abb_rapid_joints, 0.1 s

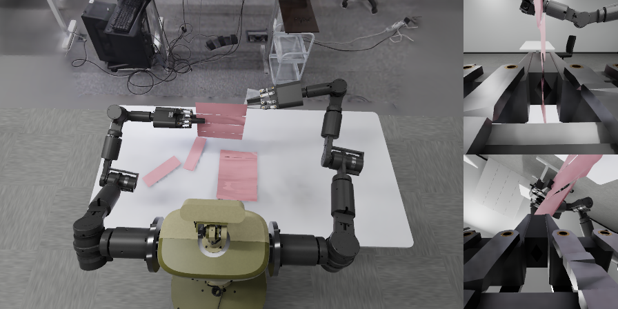R joints -12 79 92 -29 80 108 76, 561 -110 497, -7 97 -25, -87 -18 -45, 0. L joints -136 -83 103 -72 -100 80 63, 537 94 395, 1 -100 -2, -100 -1 1, 1. Camera -142 -41 1379, 46 0 -89, 4 -100 2
T_ROB_R: MoveAbsJ [-12.3,79.0,92.0,-29.4,80.3,108.2,75.7], vmax, fine, tool0;
T_ROB_R: g_MoveTo 0.0;
T_ROB_L: MoveAbsJ [-136.3,-83.2,103.3,-71.7,-99.9,79.8,62.9], vmax, fine, tool0;
T_ROB_L: g_MoveTo 1.0;

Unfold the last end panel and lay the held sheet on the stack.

T_ROB_R: MoveAbsJ [-14.7,78.8,91.8,-35.7,81.3,107.5,72.1], vmax, fine, tool0;
T_ROB_L: MoveAbsJ [-136.1,-83.6,103.3,-72.5,-100.0,79.4,62.3], vmax, fine, tool0;
T_ROB_L: g_MoveTo 0.0;
